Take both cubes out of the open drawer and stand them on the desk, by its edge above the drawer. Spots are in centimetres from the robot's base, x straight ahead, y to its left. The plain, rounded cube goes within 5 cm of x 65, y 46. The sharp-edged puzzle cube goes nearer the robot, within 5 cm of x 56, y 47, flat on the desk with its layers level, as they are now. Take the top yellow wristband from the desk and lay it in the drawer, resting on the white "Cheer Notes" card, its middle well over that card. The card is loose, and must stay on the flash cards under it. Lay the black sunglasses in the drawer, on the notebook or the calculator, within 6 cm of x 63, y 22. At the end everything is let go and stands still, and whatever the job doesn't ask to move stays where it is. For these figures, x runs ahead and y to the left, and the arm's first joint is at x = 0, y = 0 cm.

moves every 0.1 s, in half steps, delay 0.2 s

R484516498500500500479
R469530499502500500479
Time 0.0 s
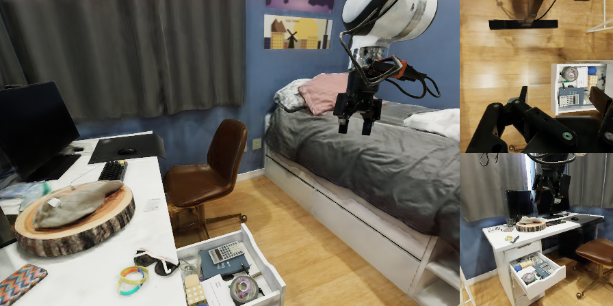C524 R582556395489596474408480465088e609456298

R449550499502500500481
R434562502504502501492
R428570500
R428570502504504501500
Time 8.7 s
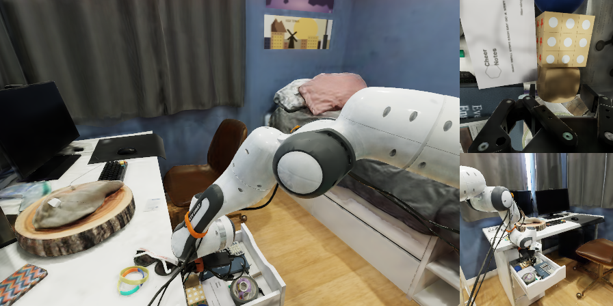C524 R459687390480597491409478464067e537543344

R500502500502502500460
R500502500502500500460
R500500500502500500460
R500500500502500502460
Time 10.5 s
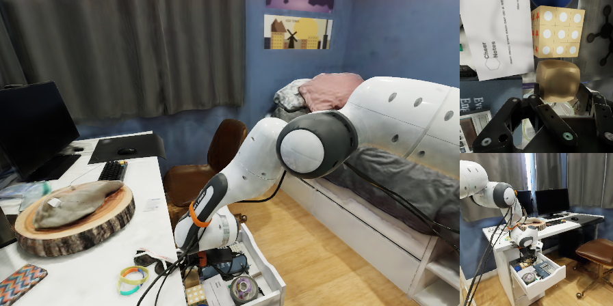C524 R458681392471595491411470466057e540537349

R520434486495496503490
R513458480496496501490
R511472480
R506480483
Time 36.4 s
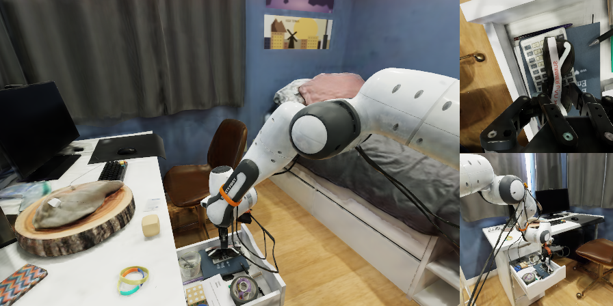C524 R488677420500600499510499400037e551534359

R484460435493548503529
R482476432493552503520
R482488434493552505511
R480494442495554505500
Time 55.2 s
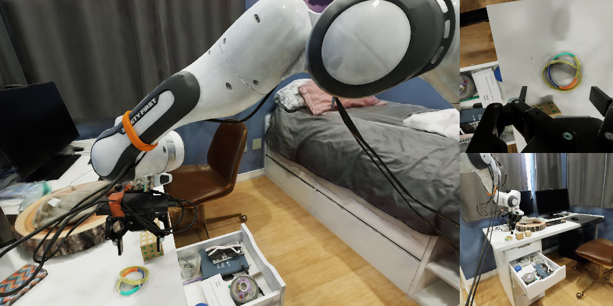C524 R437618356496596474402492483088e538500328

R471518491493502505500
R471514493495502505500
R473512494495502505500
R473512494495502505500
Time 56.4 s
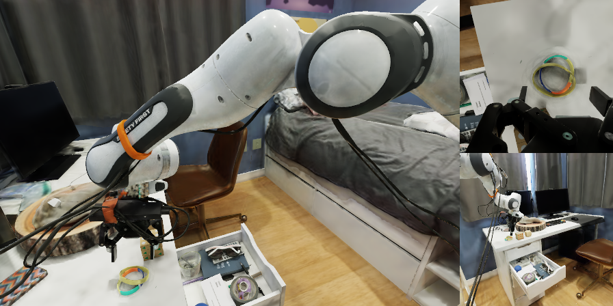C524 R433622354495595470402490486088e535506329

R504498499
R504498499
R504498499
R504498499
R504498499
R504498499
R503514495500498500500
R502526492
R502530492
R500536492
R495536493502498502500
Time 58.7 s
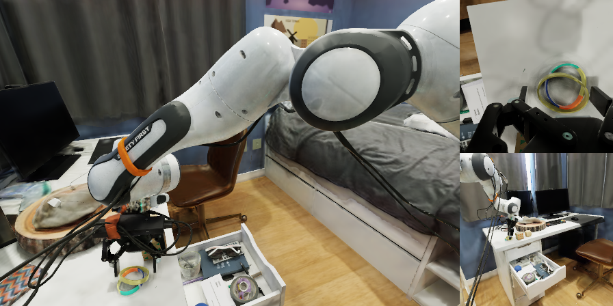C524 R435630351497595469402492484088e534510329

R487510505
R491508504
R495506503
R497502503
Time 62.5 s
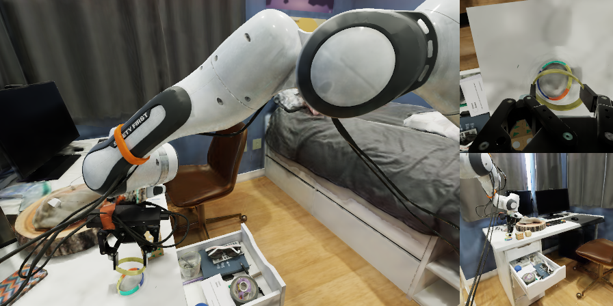C524 R433623351494596471402489483066e535505327

R500496498
R500500500
R500504500
R500504500
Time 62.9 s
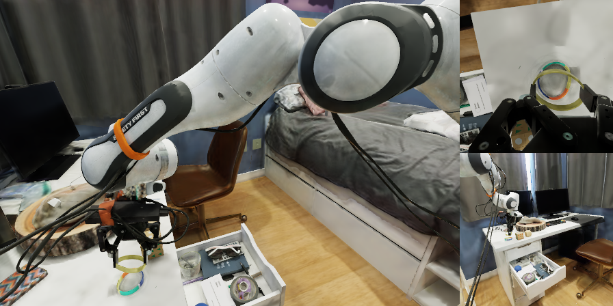C524 R433621351495595471402490484066e535504327

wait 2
R496502501
R496502501
R496502501
R496502501
R512492509
R531484517
R555476527502496500490
R573470533504494501490
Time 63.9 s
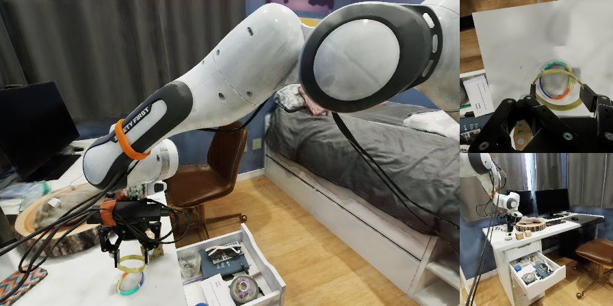C524 R434621352495595471402490484066e536503328

R586470536506490501490
R592472537510488502490
R594478538512486503490
R596484538514484503490
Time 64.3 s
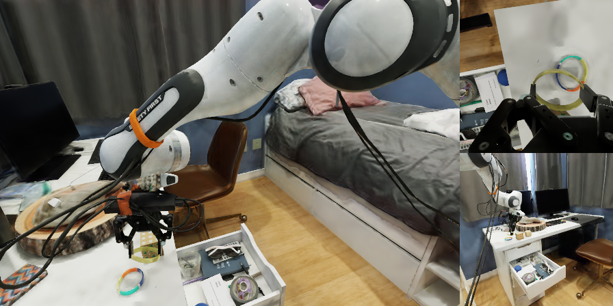C524 R442618357496595470402491483066e540498329

R598490540516482502490
R598492540518480502490
R595496542518480502490
R593500541518480502490
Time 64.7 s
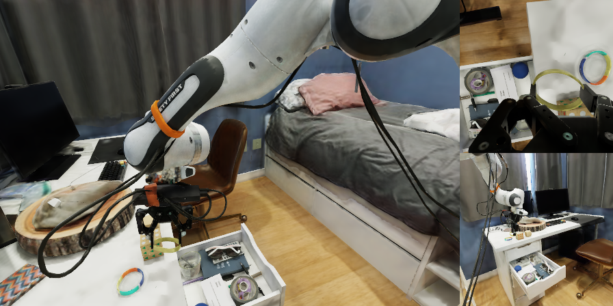C524 R455616362497596473403491478066e546490329

R591510543518478502490
R588518545520478502490
R579532542520478502490
R571544541518478502490
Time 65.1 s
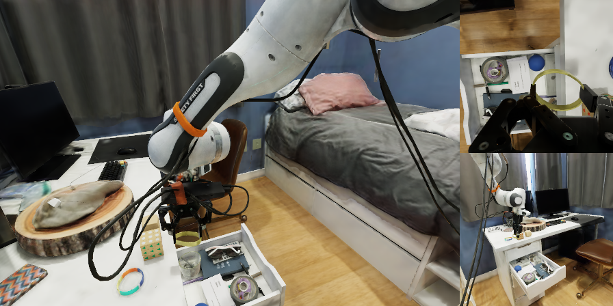C524 R468618368499598479405493470066e550484329

R557556537518478502490
R545566537516480504490
R529576533516480504490
R517588533514482503490
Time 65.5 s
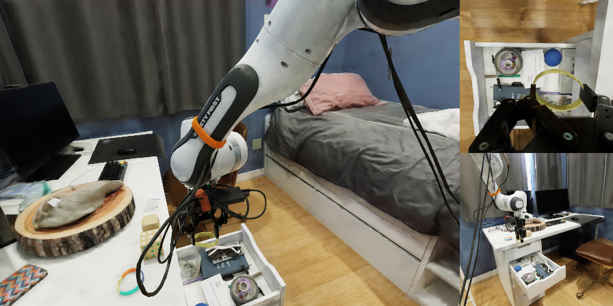C524 R478625373501599486408495462066e552483330

R505596532514482501490
R495600530512484501490
R489600530512484501490
R482600533512484503490
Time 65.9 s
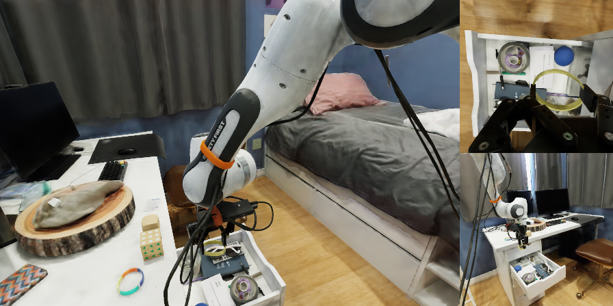C524 R483636375501599490410497457066e549488332

R478600534512484503490
R478602534512484503490
R476602534512486503490
R476604534512486503490
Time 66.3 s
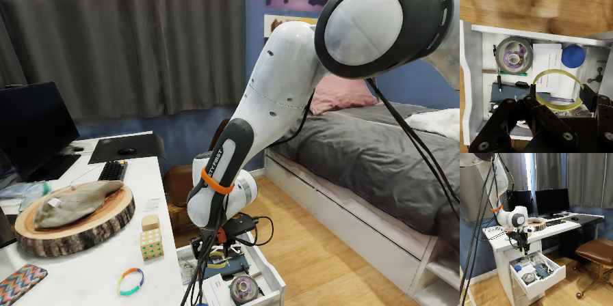C524 R483650377502600493412498453066e544496335

R476604534512486503490
R478604532512486503490
R479602530512486503490
R479594528510486502490
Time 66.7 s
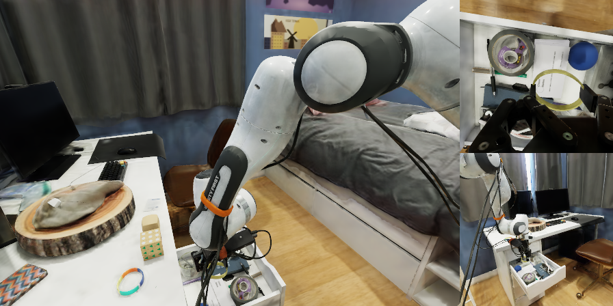C524 R483663378502600495413499451066e540507338

R479580528510488502490
R480566526510490502490
R480556524510490502490
R481546522508490502490
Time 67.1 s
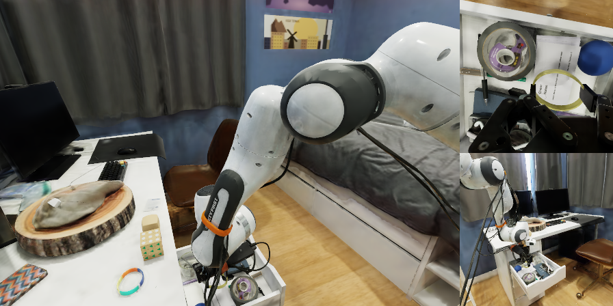C524 R483675379502600497414500449066e537517340

R481540520508490502490
R483534519508490502490
R486532517508490502490
R486530517508490502490
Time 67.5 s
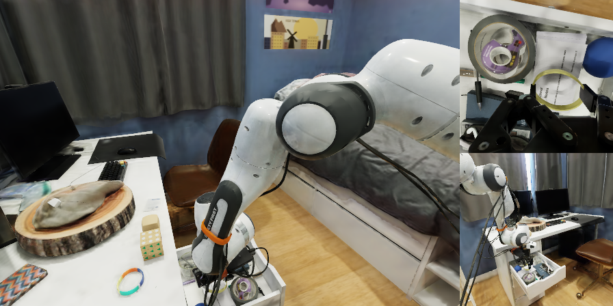C524 R482681380502600497414500449066e536523340

R486530517508492502490
R488530516508492502490
R488524516508492502490
R488520516508492502490
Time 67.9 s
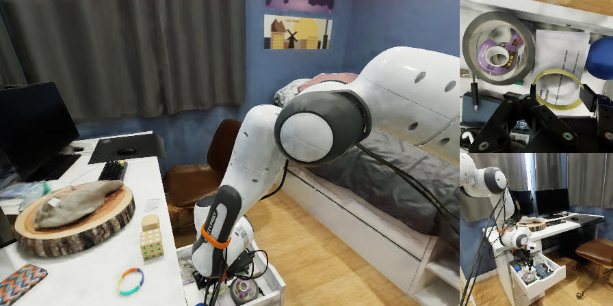C524 R482683380502600497414500448066e535526340

R488514516508492502490
R488512516508492502490
R488510516508492502490
R489510514508492502490
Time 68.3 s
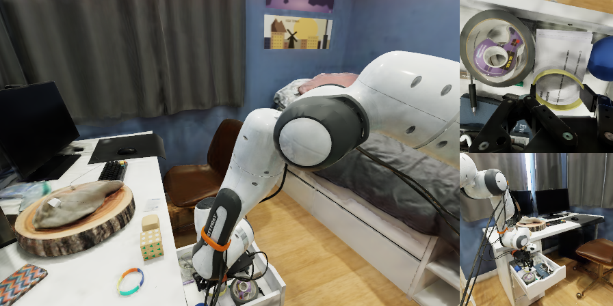C524 R482685380502600497414500448066e535527340

R491510512506492501490
R494510507504494501490
R497506503
R499502504
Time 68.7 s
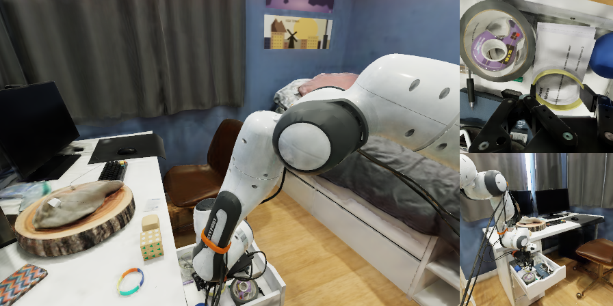C524 R481686382501600500416501446066e535528340

hold
hold
hold
hold
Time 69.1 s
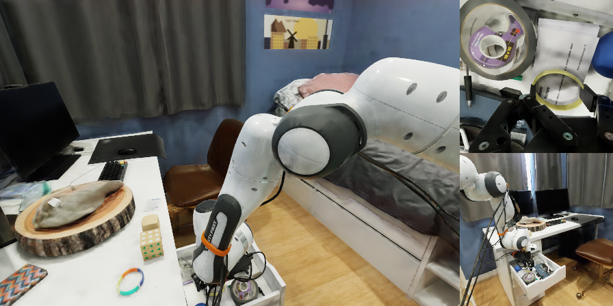C524 R480686382501600501417501445066e534530340

R501498496
R501498496
R501498496
R501498496
R501498496
R501498496498500500515
R501498496498500500515
R501498496498500500515
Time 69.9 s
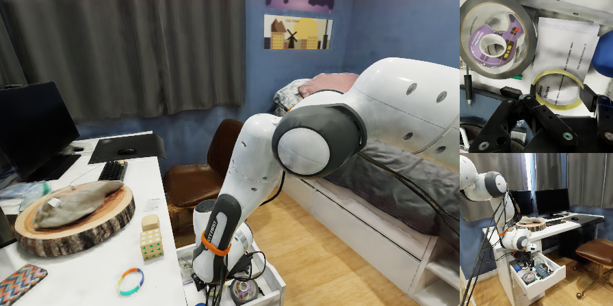C524 R480686383501600501417501445066e534530340

R503498497498500500510
R503498497
R501498496
R503498497
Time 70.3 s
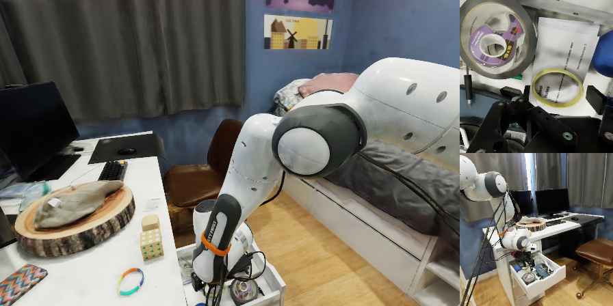C524 R480686382501600501417501445081e534529340

R503498497
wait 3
R502476498
R502454500
R502428502
R502410502
R505400507
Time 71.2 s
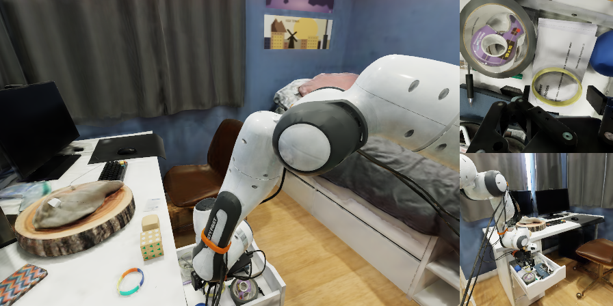C524 R480684383501600501417501445082e535527340

R508398510
R513398515
R514402518
R516404520
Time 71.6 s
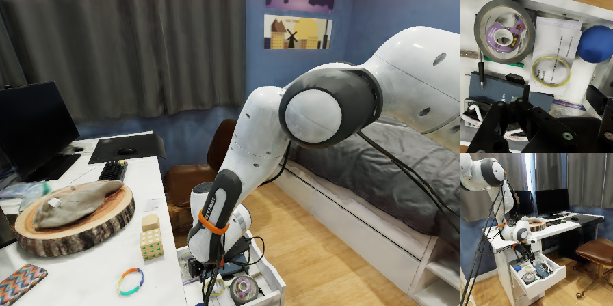C524 R479671384500600500417500445082e537517339

R514404522
R513432515
R512458509
R511484505
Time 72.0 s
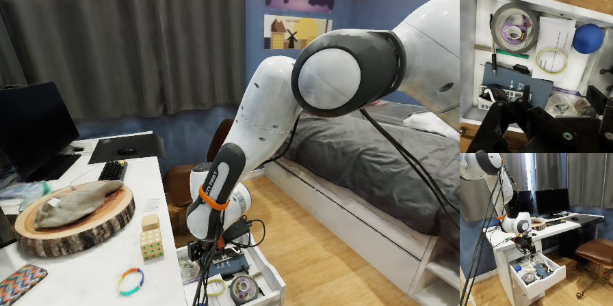C524 R479657387500600499417500445082e540507339

R510498502
R507502504
R503502507
R500500508
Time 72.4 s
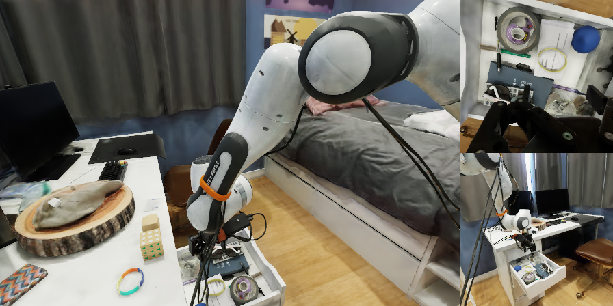C524 R480654387501600499417500445082e542503338

R498500508
R495500503
R494500501
R494500501
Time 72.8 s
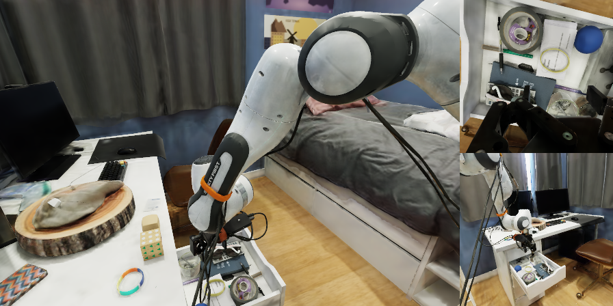C524 R481654388501600499417501445082e542503338

R495500503
R497500503
R497500503
R495500503
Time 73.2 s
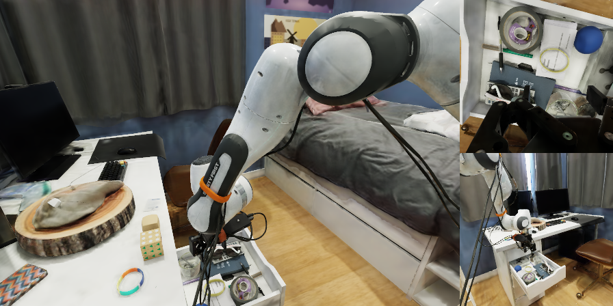C524 R481654387502600500417501444082e541503337

R495500503
R496500501
hold
hold
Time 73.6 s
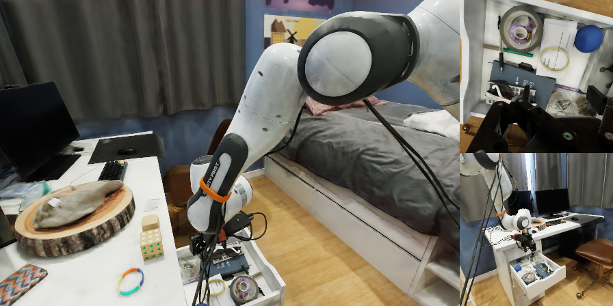C524 R481653388501600500417501445082e541503337

hold
hold
hold
hold
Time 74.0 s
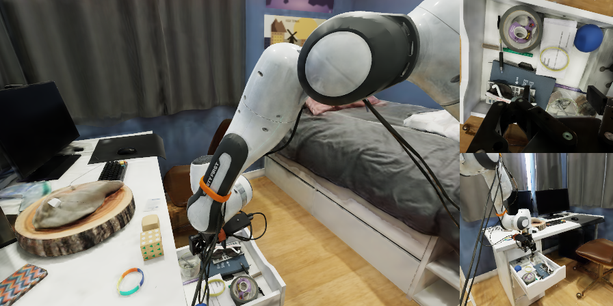C524 R480653388501600500417501445082e541503337

hold
hold
hold
hold
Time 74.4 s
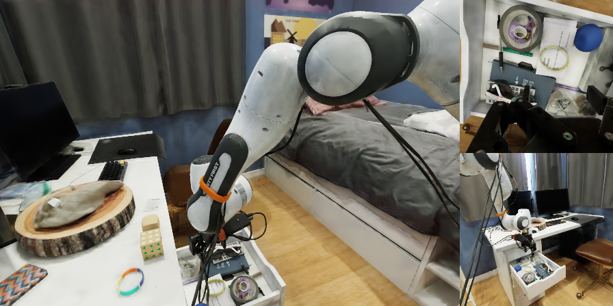C524 R480653388501600500417501445082e541503337

hold
hold
hold
hold
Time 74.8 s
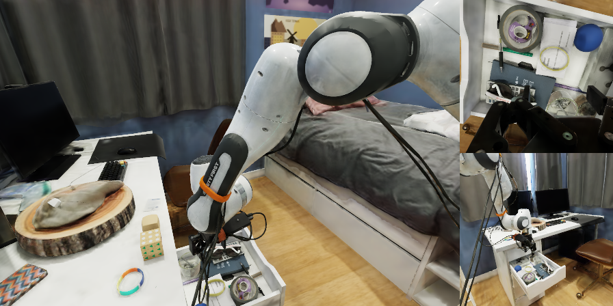C524 R480653388501600500417501445082e541503337

done
